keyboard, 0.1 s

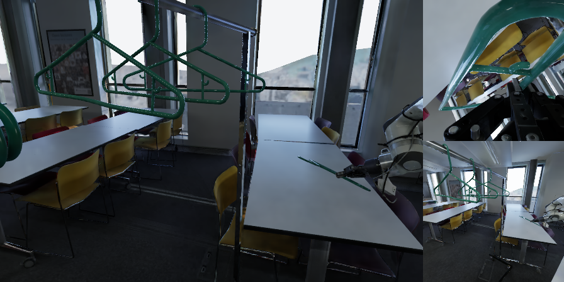R 556 441 991, -66 49 56, -75 -46 -48, 8. Camera 710, 0 28 96, 100 -1 0

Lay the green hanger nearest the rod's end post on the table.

> d2 f8 w3 e1 l1 x8
